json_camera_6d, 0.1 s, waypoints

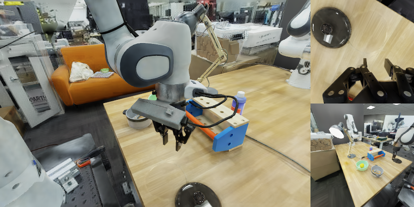R 53 129 493, 5 88 46, -80 -25 55, 44. Camera 451, -5 -87 -49
{"arm": {"position": [0.053, 0.129, 0.493], "rotation": [-0.604, 0.395, -0.693, -0.796, -0.249, 0.552], "gripper": 0.044}}

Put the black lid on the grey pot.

{"arm": {"position": [0.065, 0.143, 0.456], "rotation": [-0.551, 0.426, -0.718, -0.834, -0.233, 0.501], "gripper": 0.044}}
